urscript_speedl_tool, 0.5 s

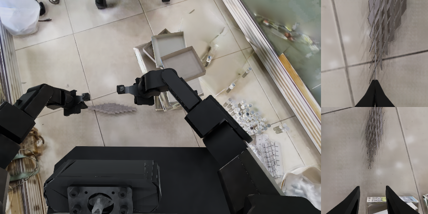R -96 780 281, -42 91 0, -9 -4 99, 34. L -348 892 280, 40 92 6, 15 1 -99, 0. Camera 934, 0 95 30, 100 0 0

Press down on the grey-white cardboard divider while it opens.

speedl(in_tool([-0.012, -0.002, 0.045, 0.05, -0.02, -0.04]), a=5) # right
rq_move(168) # right
speedl(in_tool([-0.004, -0.001, 0.002, 0.00, 0.00, 0.00]), a=5) # left
rq_move(255) # left
